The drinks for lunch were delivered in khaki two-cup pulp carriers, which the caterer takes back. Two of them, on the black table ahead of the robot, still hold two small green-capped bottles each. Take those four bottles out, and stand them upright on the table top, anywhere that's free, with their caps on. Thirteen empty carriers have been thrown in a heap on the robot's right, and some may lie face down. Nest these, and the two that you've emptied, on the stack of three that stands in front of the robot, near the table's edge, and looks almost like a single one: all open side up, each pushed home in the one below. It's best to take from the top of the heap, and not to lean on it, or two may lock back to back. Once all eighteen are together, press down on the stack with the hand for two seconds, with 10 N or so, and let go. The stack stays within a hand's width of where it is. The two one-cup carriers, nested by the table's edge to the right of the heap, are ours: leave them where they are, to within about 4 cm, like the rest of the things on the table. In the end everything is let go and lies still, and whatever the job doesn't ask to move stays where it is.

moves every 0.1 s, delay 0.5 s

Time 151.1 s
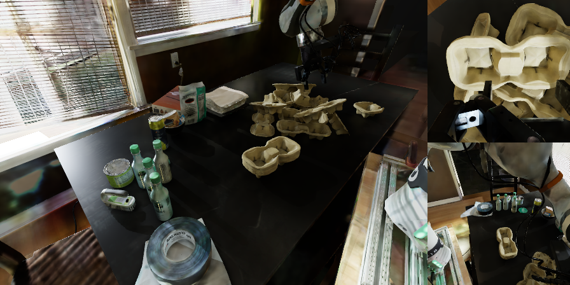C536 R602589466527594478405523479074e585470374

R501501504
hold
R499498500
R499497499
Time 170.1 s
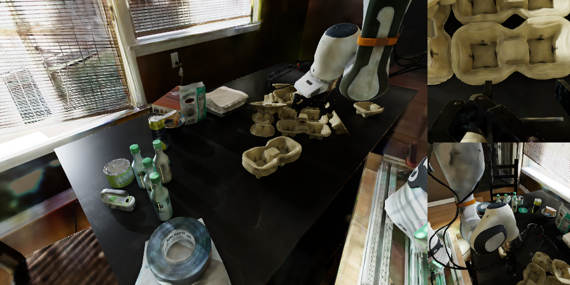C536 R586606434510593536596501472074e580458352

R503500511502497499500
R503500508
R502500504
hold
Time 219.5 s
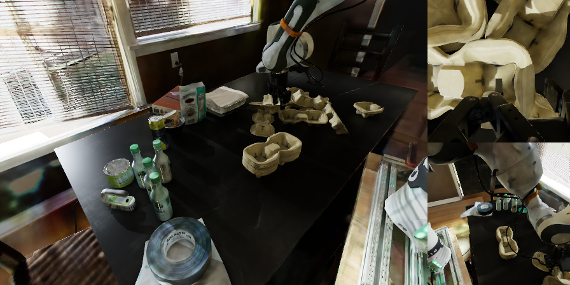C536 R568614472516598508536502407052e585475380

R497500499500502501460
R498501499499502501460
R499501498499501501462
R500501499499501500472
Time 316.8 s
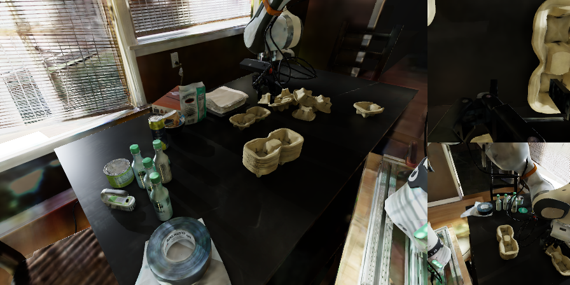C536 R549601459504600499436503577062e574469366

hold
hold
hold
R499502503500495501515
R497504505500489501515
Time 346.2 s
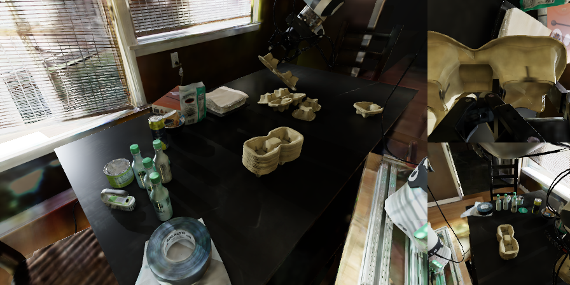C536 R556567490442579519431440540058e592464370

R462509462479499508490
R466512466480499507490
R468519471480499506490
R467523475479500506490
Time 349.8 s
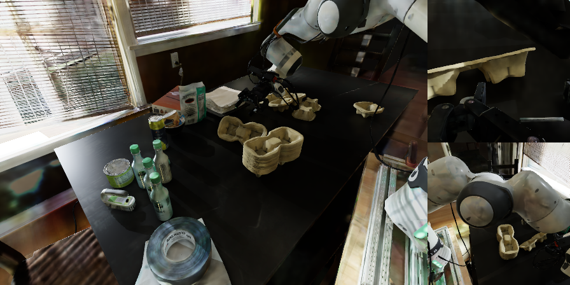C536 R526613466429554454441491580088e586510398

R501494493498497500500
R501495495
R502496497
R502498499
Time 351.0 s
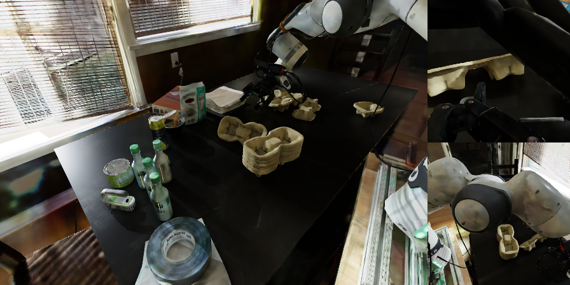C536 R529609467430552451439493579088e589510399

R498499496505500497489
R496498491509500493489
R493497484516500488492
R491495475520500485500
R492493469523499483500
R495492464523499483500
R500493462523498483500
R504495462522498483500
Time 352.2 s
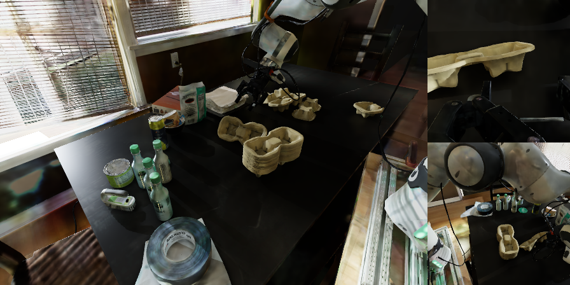C536 R523609463444576467436486576077e576492387

R505499467520497480500
R505499469519497480500
R506500472519497480500
R506501475519497480500
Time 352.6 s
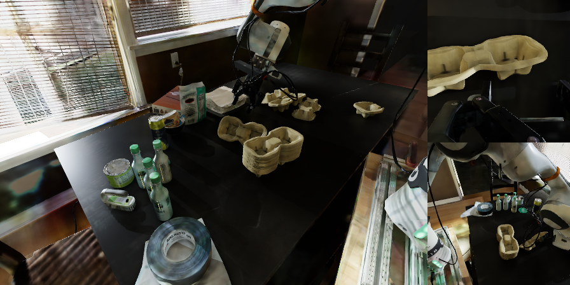C536 R521609455463592487430482569077e567479371

R506504474518497479500
R504507474518497479500
R504513478519497478500
R504519483519497477500
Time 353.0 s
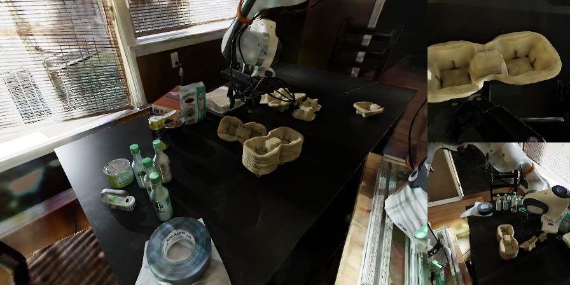C536 R519609449481598502425484564077e561474359

R507524491519497477500
R508527499519497477500
R513535510514497483500e467552477
R515542519509498489500e475547500
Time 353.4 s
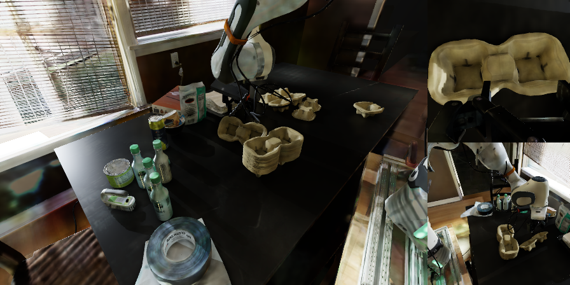C536 R518609441501598519420490559077e553475344

R514534522505498495500
R513532524502499498500
R510531521
R507531517
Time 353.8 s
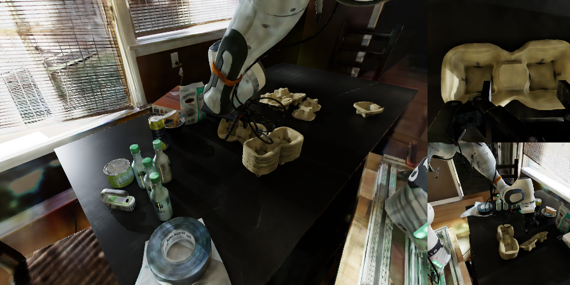C536 R517614434521592534418498557077e542485329

R505531514
R503524510
R500518506
R499512503
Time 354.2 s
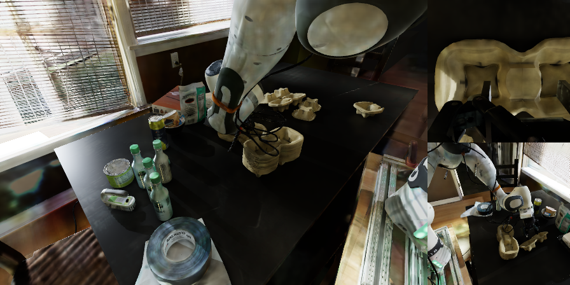C536 R522624440528587540418501557077e536496329

R498509501500498502500
R498509500499498502460
R499509500499498502460
R501508500499498501460
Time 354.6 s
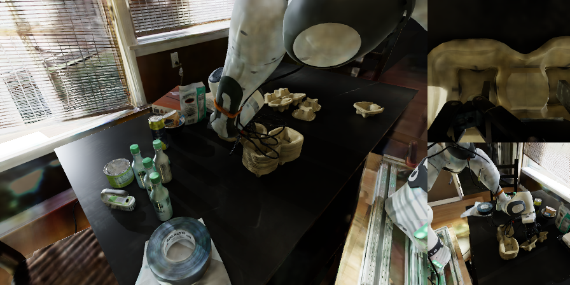C536 R524629443529587540418501557077e535499333

R501505501499499501460
R501504500499499500460
R501504499499499500460
R501496498499500500460
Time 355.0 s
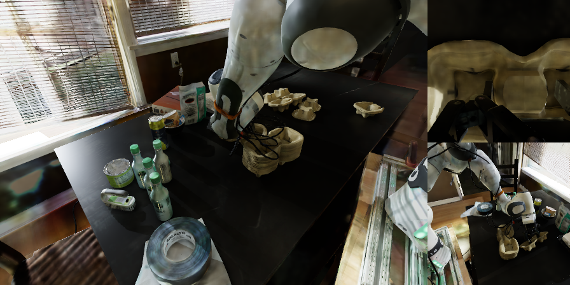C536 R523630443528587540417500556068e535500334

R501488498
R501477497
R501465497
R501455495
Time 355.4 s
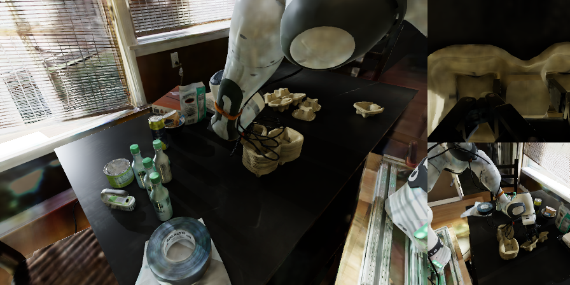C536 R523631444527587540417500555057e535501335

R502451490
R505451485497501499490
R507453483497501499490
R509466483497501498490
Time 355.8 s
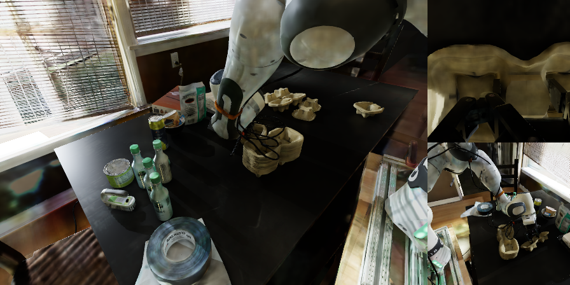C536 R523629445526587541416499555057e536499334

R510477483497500498490
R510487485497500498490
R510491486497500497490
R509492488497501497490
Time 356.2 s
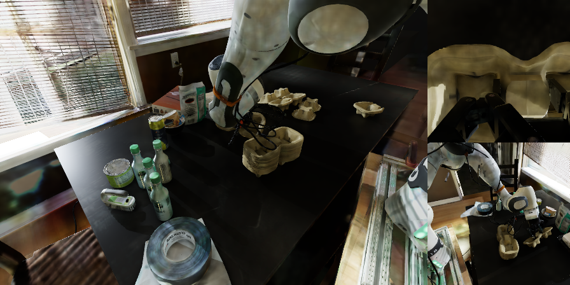C536 R521618447525587543416497555057e537495332

R508491488497501498490
R505491490
R503493492
R502496495
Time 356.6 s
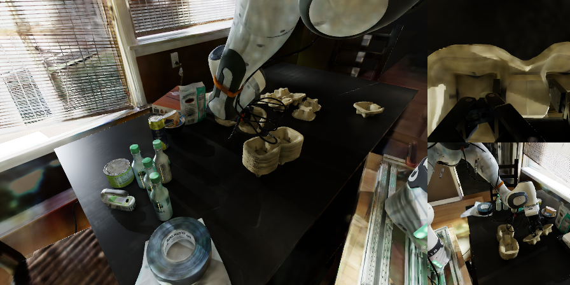C536 R521613446524587542416497555057e539490330

R501498498
hold
R500501502
R499502502
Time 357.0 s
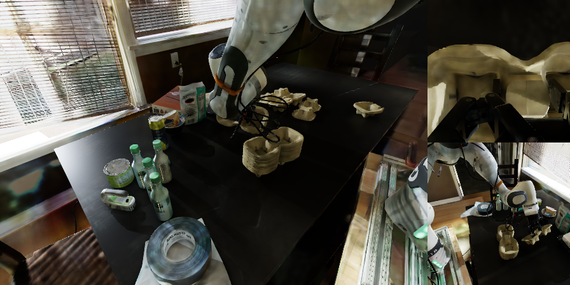C536 R523612444526588540416500555057e540488329

R499502502
R499502502
R499502502
R499502502
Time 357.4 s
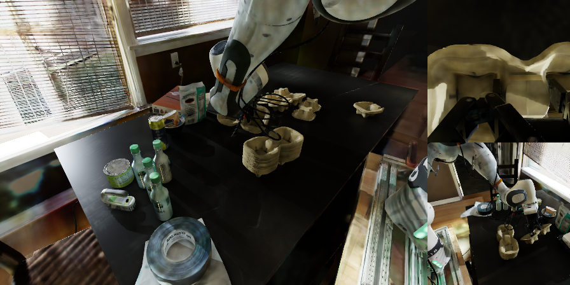C536 R523611442526588539417500555057e541486329

R499502502
R499502502
R499502502
R499502502
R499501502
R498501502
R498500502
R498500502
R498500501
hold
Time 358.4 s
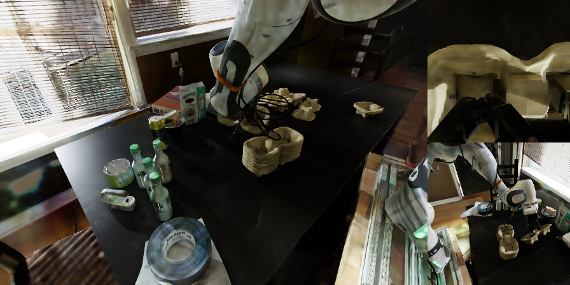C536 R524611442527588539417500556057e541487329

hold
hold
hold
R502491498497497499490
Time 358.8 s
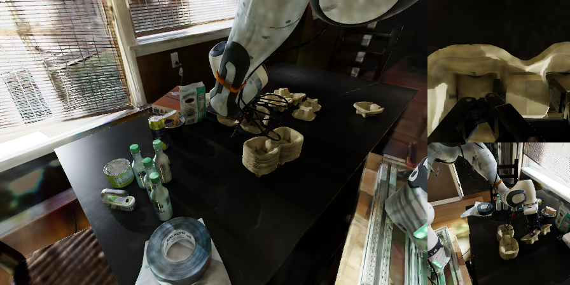C536 R523611443527588539417500555057e541487329

R503482495493493497490
R505467490487488496490
R507454485482485496490
R508446480478483497490
R509444475476482498490
R509449472475481499490
R510455470475480500490
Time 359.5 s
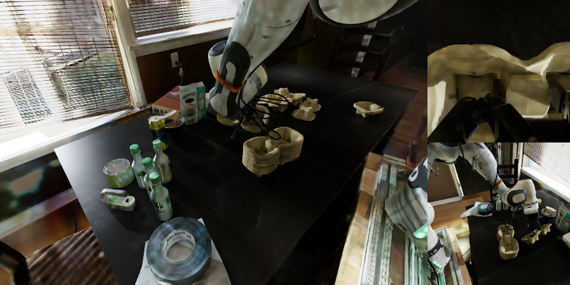C536 R524609443528588539414505551057e542484329

R512460467475480501490
R514462465476480501490
R517466460477480502490
R519470454477479503490
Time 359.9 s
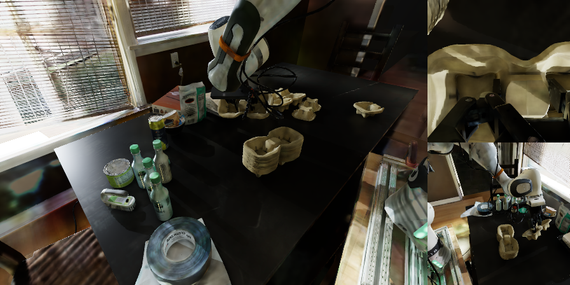C536 R526595440528592527408518535057e551474331

R516480460482484503490
R519489456482484504490
R522495451481483504490
R519499458485486504490
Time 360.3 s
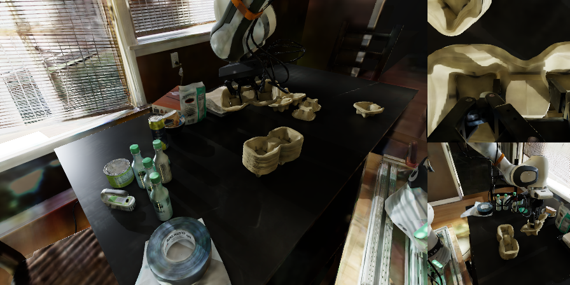C536 R529584433527596512404525514057e562463334

R518502456484485505490
R518504454482482506490
R520510449479480507490
R521516447479480508490
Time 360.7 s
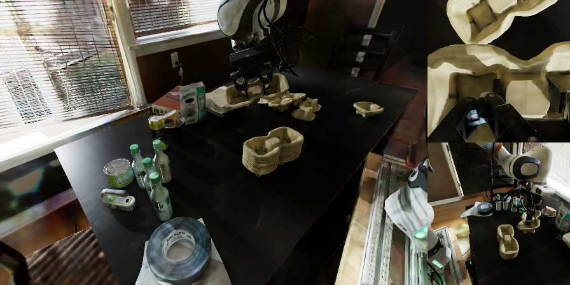C536 R534579424525597500403525495057e572457335

R514514457483486507490
R511521460483486509490
R508528462481485510490
R505524469484488509490
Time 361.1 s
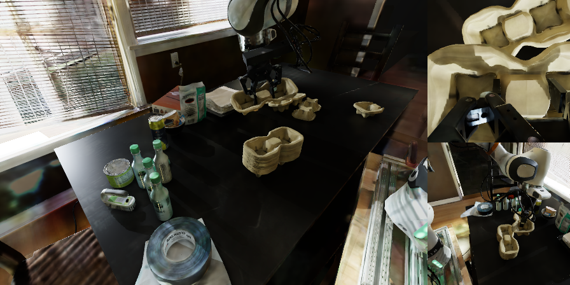C536 R539580416524597492405522480057e578454336

R506528475487490507490
R505533479489491506490
R502539483492494505490
R501545488495496503490
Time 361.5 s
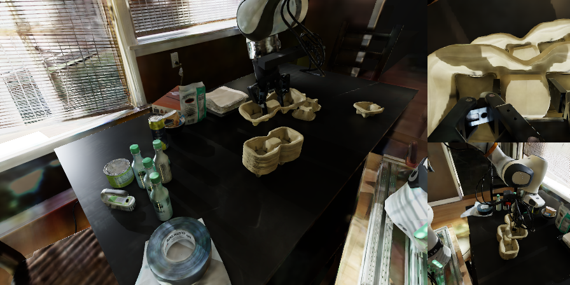C536 R544586406522595479409513460057e581453338

R500536493498498502490
R500532496e480513508
R499528497e484512509
R498526498499500504490
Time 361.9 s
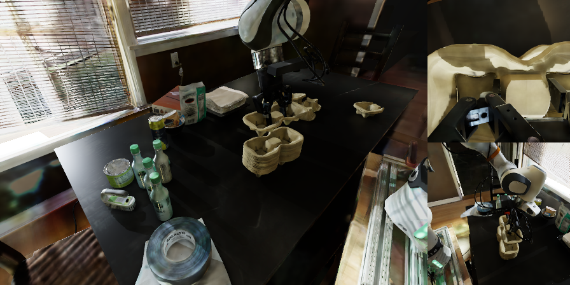C536 R546593400520593470413503451057e577455339

R498524499499500504490
R498523499499500504490
R497521499499499503490
R497518499499499503490
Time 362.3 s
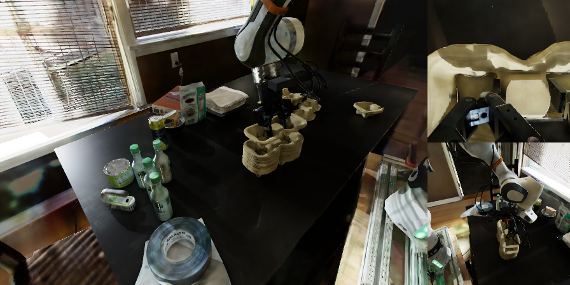C536 R547603399522593470414504450057e571459341

R496513500
R496512501500500503490
R495512501500500503490
R496513501500500503490
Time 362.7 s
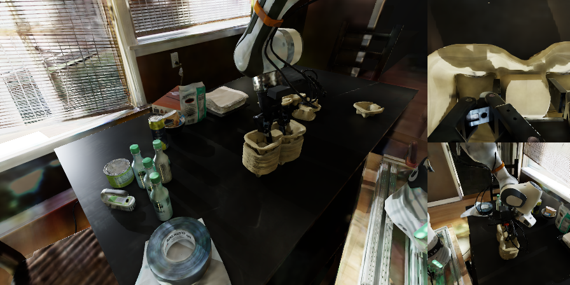C536 R547608398521593469413503450057e568461342

R496514501500500503490
R496512501500500503490
R496509501500500503490
R497507501500500503518
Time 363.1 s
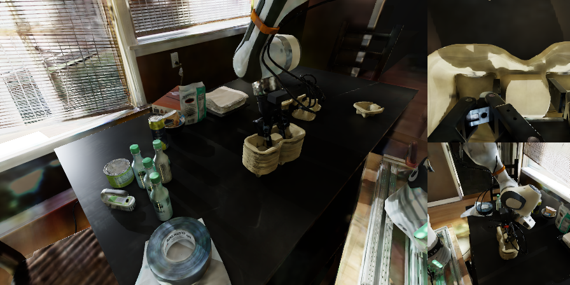C536 R548611398521593469414503450057e565463343

R497506501500500503518
R498505500500500503518
R499504500500500502510
R500502499
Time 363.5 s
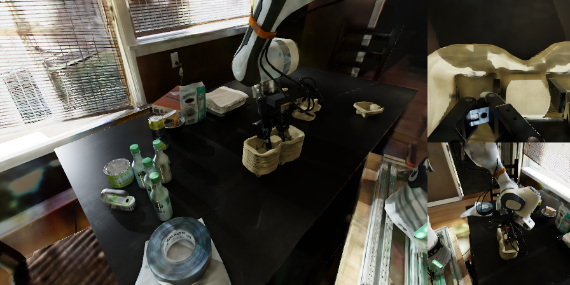C536 R547613398521593469414503450057e564464344

hold
hold
R500498499
R500498499
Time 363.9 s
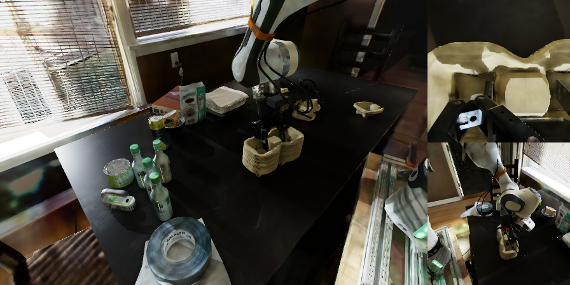C536 R547615398519593469414501450075e563465344

R500498499
R500498499
R500498499
R500498499
R500498499
R500498499
R500498499
R500498499
hold
hold
hold
R502500499
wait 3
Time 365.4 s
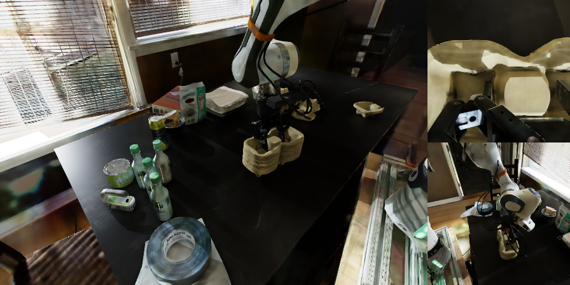C536 R546615398518593469414500450074e563465344

hold
hold
R499489502
R498479503
